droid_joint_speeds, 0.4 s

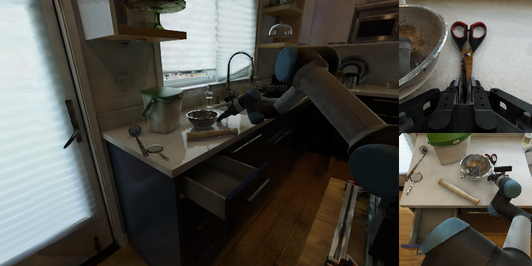R joints -216 -28 70 -173 -58 -30, 869 -311 21, 77 8 -63, 11 -99 0, 14. Camera 156 657 393, 63 -68 -36, -74 -67 -2

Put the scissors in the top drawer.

[-0.09, -0.17, 0.41, -0.32, -0.13, 0.16, 1.00]
